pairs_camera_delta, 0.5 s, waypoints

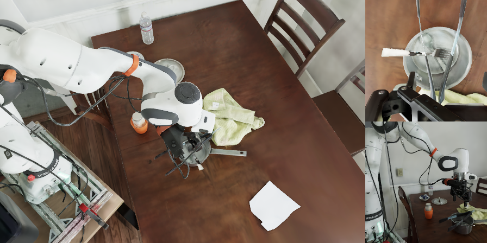R 21 69 999, 2 43 90, -55 -75 37, 88. Camera 1123, 0 -45 -89

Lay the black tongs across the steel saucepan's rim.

position x=-4 y=+3 z=-2 rotation rx=-1.5 ry=-0.7 rz=+1.0 grip=+1
